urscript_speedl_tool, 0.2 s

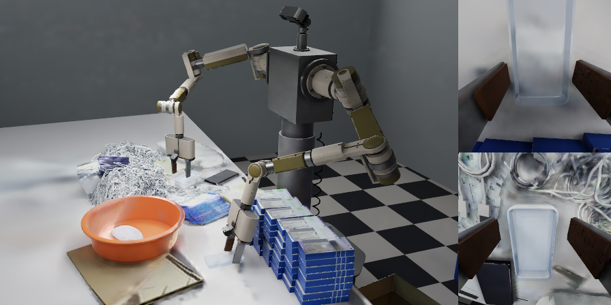R -215 817 1974, 1 100 -1, -81 1 59, 73. L 11 859 1370, -25 96 -9, -34 0 94, 70. Camera 883, 0 34 94, 100 0 0

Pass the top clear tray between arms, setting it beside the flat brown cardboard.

speedl(in_tool([0.000, 0.000, 0.000, 0.00, 0.00, 0.00]), a=5) # right
rq_move(35) # right
speedl(in_tool([0.000, 0.000, 0.000, 0.00, 0.00, 0.01]), a=5) # left
rq_move(31) # left
